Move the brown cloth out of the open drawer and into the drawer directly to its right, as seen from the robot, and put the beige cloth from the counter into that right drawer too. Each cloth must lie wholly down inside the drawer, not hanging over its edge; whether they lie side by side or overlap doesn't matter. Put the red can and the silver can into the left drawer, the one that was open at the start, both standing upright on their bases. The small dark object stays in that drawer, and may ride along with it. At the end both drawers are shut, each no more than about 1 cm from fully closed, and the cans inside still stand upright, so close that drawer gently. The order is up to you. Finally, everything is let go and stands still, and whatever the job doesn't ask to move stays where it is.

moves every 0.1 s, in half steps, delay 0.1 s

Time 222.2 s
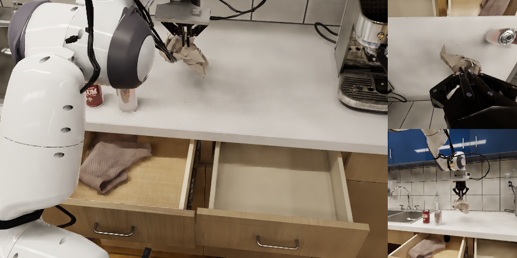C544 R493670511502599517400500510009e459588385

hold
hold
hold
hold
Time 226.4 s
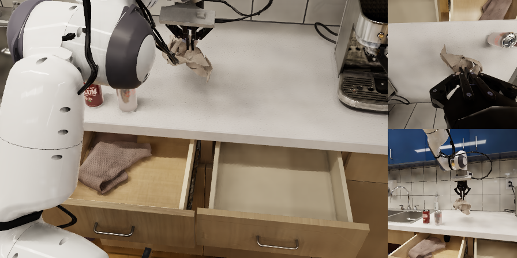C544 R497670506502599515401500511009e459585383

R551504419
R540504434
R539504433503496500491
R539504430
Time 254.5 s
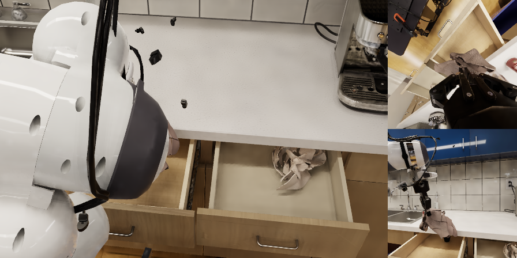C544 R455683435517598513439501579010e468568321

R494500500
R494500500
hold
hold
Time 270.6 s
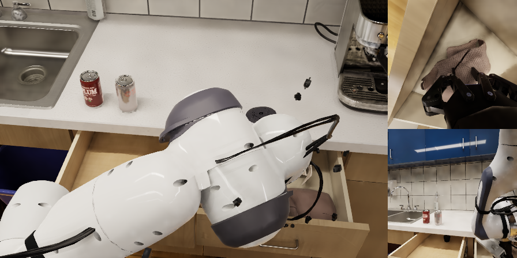C544 R546748432510599506451500587049e512608344

hold
R501468499
R501436499
R500396494499494501500
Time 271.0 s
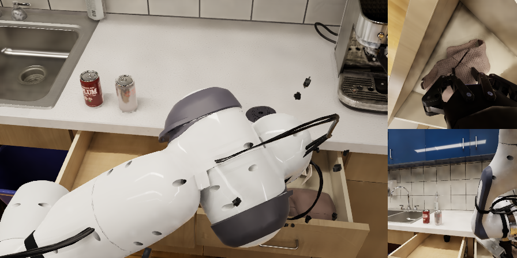C544 R546745433511599507451499587049e510606343

R498370483496488501500
R497366467493474501500
R495372456491462502500e454424431
R495400437491454502500e460440423
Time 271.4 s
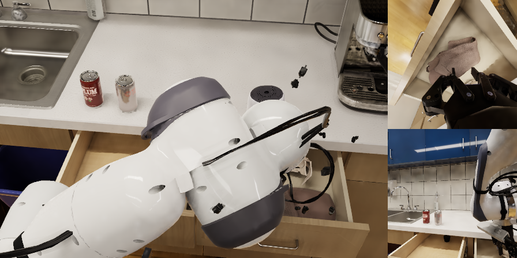C544 R548729433511599509443499582049e507598337

R495422423493452504500
R498454408494450505500
R499476401495450507500
R495490429495464507500
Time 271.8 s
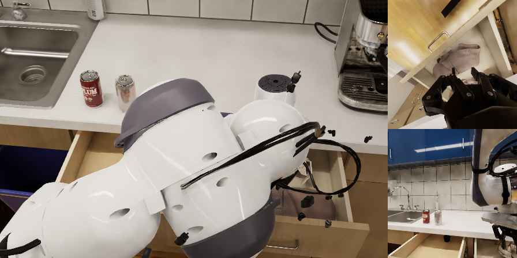C544 R549717422510599509424502565049e502591326

R497500430495466507500
R498504432497466506500
R499502439497468506500
R502502428500468506500
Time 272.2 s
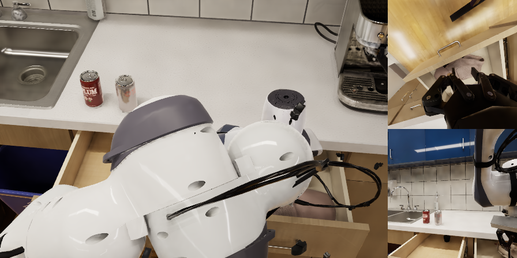C544 R550717409507599508412502547049e499590316

R507504421500464506500
R505502431500468506500
R506504435501470504500
R504504448501472504500
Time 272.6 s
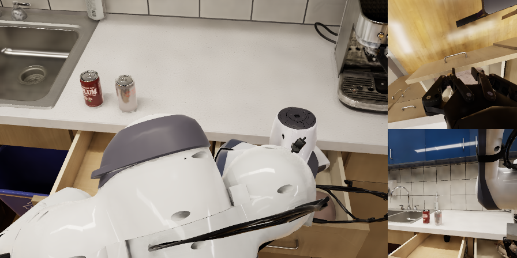C544 R551718398505600508406502534049e497589309

R504502456501474504500
R506502465501478504500
R504502475501482504500
R505502482501486504500
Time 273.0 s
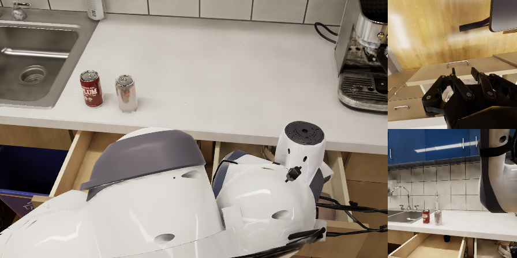C544 R552719390503600508402502521049e494589304

R504502486503488503500
R503500489503490503500e506526465
R506500489503492503500e506526465
R506502489504492504500
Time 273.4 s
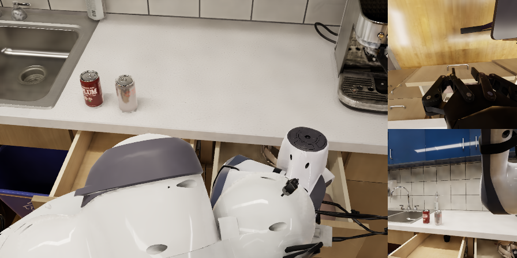C544 R552719386503600507401502514049e493589301

R508502490504492504500
R506502497504494504500
R504500502504496504500
R504500507
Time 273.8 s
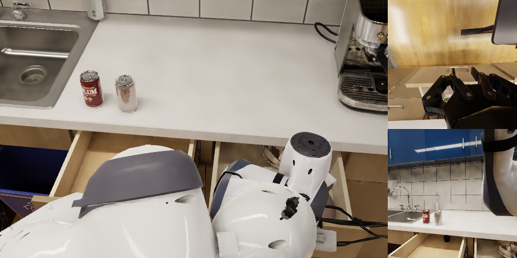C544 R552719383502600507401501511049e493590299

R504500507
R505500509
R504500507
R507500507
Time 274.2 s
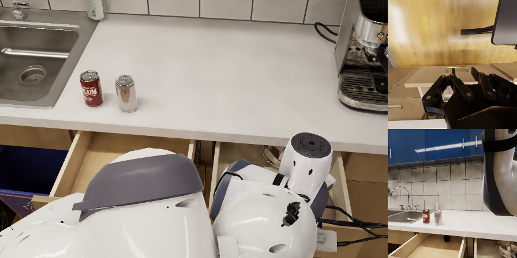C544 R552720384502600508401501510049e493591298

R510500505
R510500505
R507500502
R504498502
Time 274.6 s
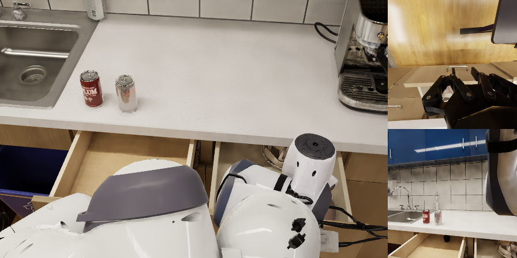C544 R552720384500600509401499510049e494593296

hold
hold
hold
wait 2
R500530500497500500520
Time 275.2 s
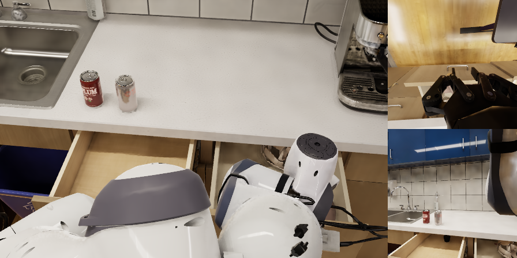C544 R553719385500600509401499510049e495594296

R499560501497500500520
R498564504499502499518
R501582513501504499510
R505590520504506499500
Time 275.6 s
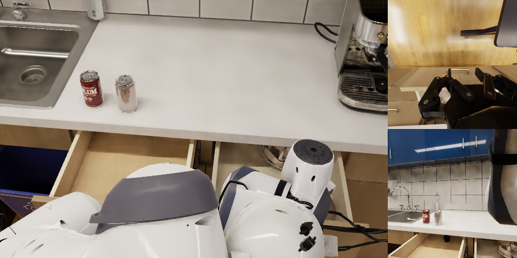C544 R552725383500600507400500508069e497596297

R506600522504506499500
R506582522506506500500
R506584522506506500500
R509588522504506499500
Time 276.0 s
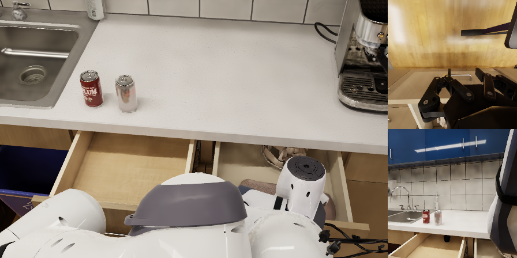C544 R551737384500600506400500508070e503602299

R510570518504506499500
R509572522504506499500e536556516
R510570523504506499500
R511556533506506497500
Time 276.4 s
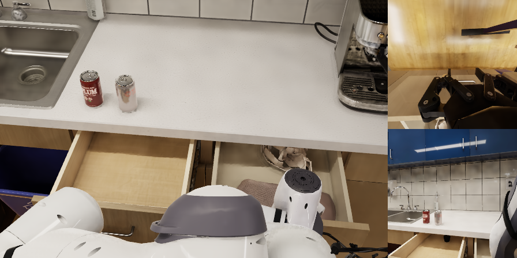C544 R552747385500600506400500508070e508609301

R510542544507506499500
R511526554507506499500
R513514559507506499500
R515510573511506498500
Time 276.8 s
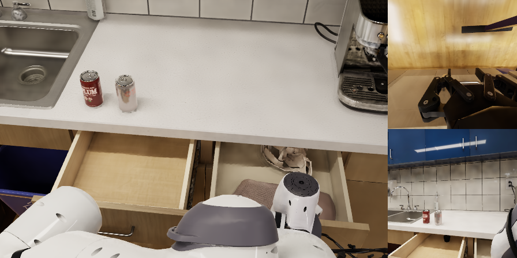C544 R552752390500600508400499508070e511615303

R515510589516506497500
R514508581516506497500
R513508598520504495500
R514508611523504496500
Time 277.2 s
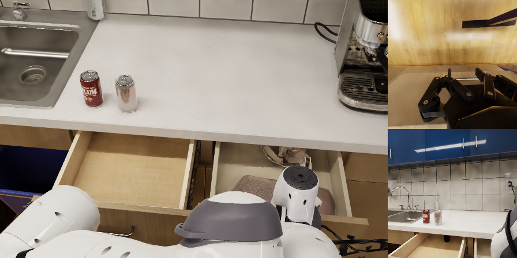C544 R553753398501599512400499509070e514619307

R516506620524504497500e525556534
R516506628527504497500e528564537
R517506633527504497500
R516504634527504497500
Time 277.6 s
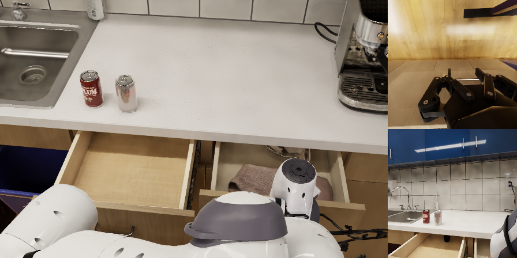C544 R555753409502598518400500509070e516623310

R516504634527504497500
R514502635528504499500
R514502632528504499500
R514502632528504499500
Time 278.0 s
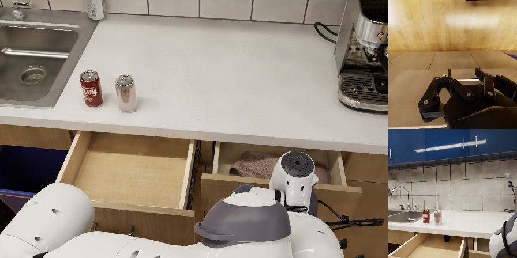C544 R557754425502596529400500509070e519631316

R516502634527504497500
R514500632527504497500
R516498634527504497500
R514498632527504497500
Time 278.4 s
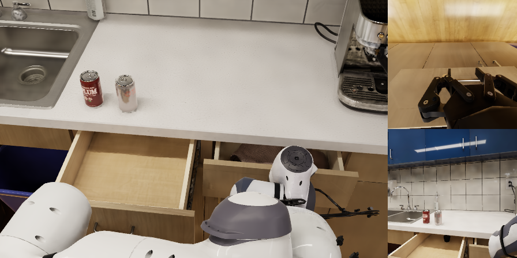C544 R558755440503593537400500509070e521638322

R513496625527502497500
R510496604523502498500
R509496591520502498500
R510494580519502497500
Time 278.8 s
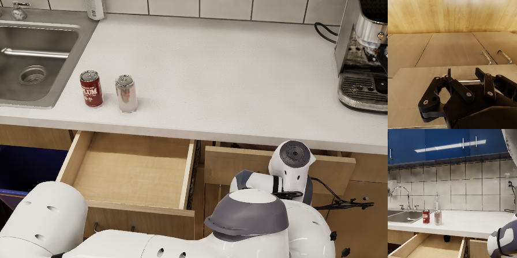C544 R559755452504590544401499510070e521645328

R509494573517500495500
R507492561516500497500e499510544
R507490558513500496500e498504545
R506490554511500498500
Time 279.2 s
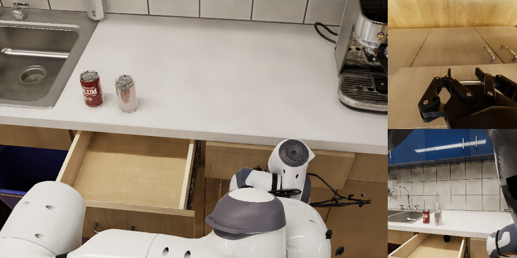C544 R560756457505588547401499510070e521648332

R506490551510500499500
R504490550510500499500
R504490550510500499500e496494544
R504490550510500499500e496494547
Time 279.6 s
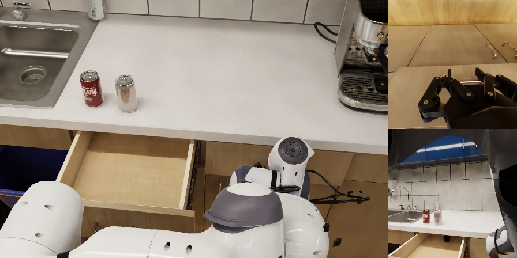C544 R561756461505587549401499510070e521648335

R503490545509500498500
R504488537507500496500
R504486531507500496500
R503486527507500499500
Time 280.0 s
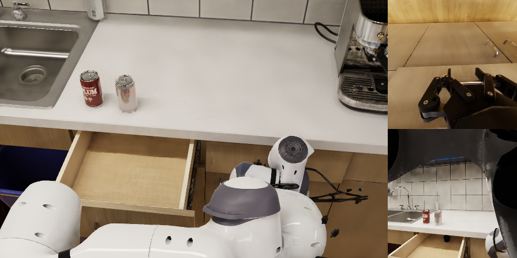C544 R561756463504587550401499510070e521649338

R503486524506500497500
R503486524506500497500
R503486521506500497500
R502486517
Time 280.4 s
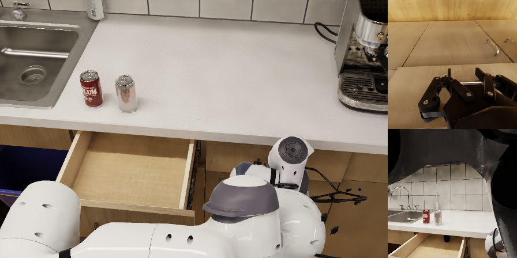C544 R561756465505586552401499510070e521649339

R501486510
R501488504
R501492499
R500496494
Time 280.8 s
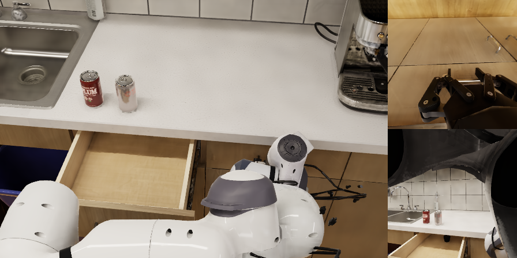C544 R561755467505585553401500510070e520648340

R500498494
R499498496
R497498494
R497498494
R496500496
R496500496
R496500496
R497500497
R497500497
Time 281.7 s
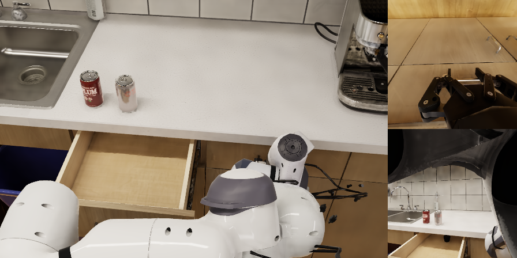C544 R561755467506585552401500510070e520647340

R496502498
R496502498
R496504498
R497504500
R496492474500502500516
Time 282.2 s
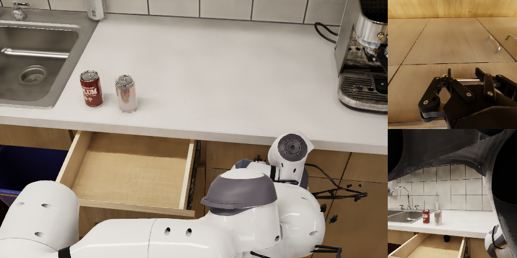C544 R561754466505585552401500510070e521647340

R494480452500502500516
R482450420497500500515
R472426394496498501505
R445400407489494499500
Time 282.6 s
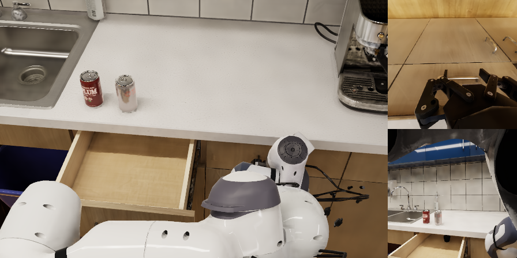C544 R560749460505584554400500509086e521641334

R425382425483490499500
R405374448479486497500
R397374463475484496500
R398376468473484497500
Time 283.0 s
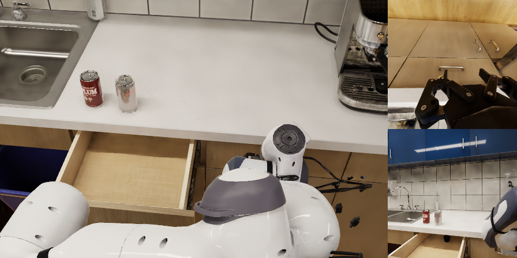C544 R551732454503585552400502503086e519627325

R404378468473486497500
R410380466473486497500
R413380466475486496500
R411382470475484496500
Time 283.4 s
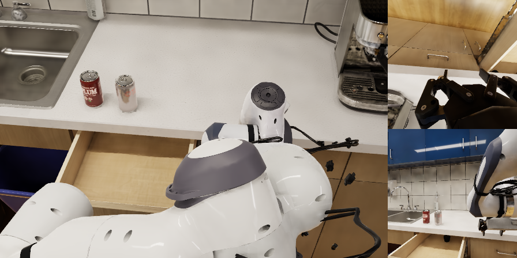C544 R535713454500590544400503495086e513609322

R409386477475482496500
R401396492476482495500
R395406509476480495500
R403430520479482495500e469454534
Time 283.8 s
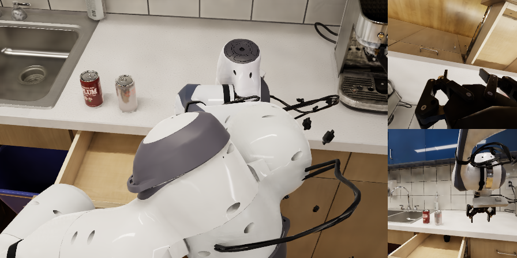C544 R519695453499594534401504486086e506597321

R415448528482484495500e479468543
R426462534485488498500
R452474530490494501500
R454478539490496501500
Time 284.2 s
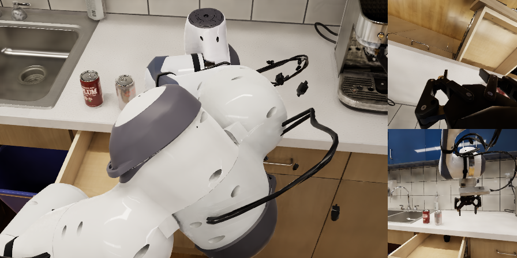C544 R503688456499597525403506475086e502591326

R454478547490496501500
R443478557489496502500
R458478552490498501500
R455482554490498501500
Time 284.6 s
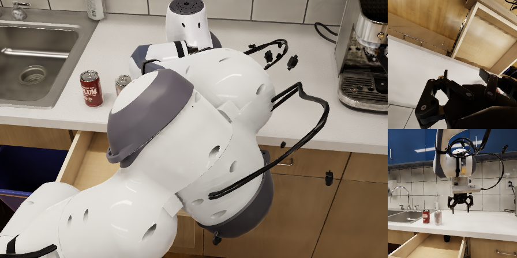C544 R493687461498598521405505470086e501590333

R455486557490498501500
R447488561489496499500
R460490555490498501500
R457488557490498501500
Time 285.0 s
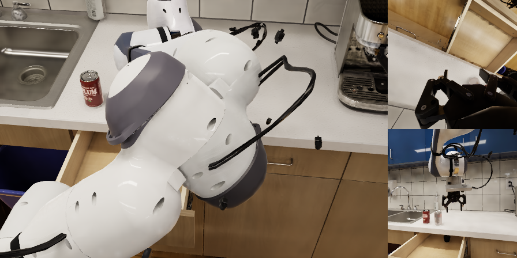C544 R483687467498599517406504465086e499590342

R454488560490498501500
R446488562489496499500
R458490554490498501500
R452490557490498501500
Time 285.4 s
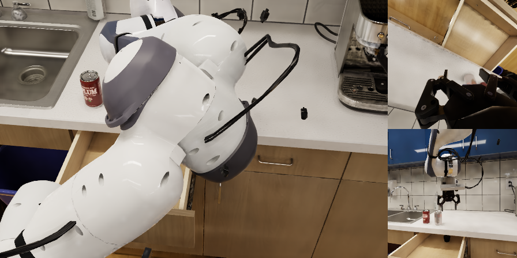C544 R473686474499599513408504461086e497590352

R450490558489498502500
R441490564487496501500
R453492556489498502500
R446492557490498504500
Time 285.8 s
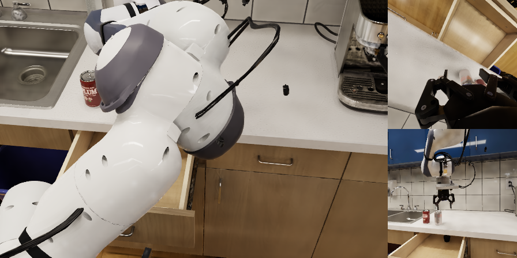C544 R464686480501600509410505457086e493591361

R448496555488498505500
R449498554488498508500
R452500551488498508500
R462502545490500509500
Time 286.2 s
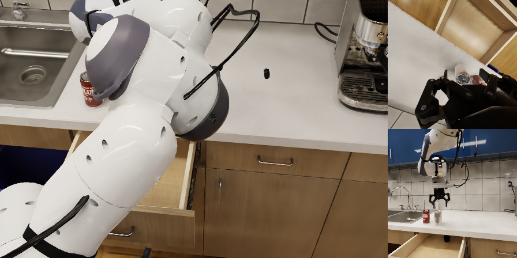C544 R456685486503600506412505454086e488592370

R470504538491500508500
R476504533491502508500
R480504529491502508500
R482504527491502508500
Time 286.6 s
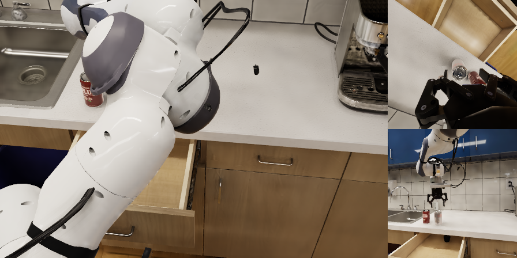C544 R451684489503600504412505452086e486594375

R483504526491500508500
R482504525491500508500
R482504525491500508500
R486504521493500507500
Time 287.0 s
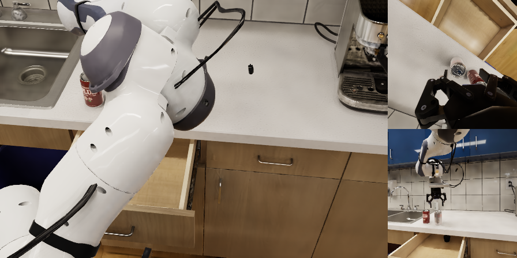C544 R448684491503600502413504451086e484596378

R492504518494502508500
R496506514494502508500
R501506513494502508500
R499506511494502508500
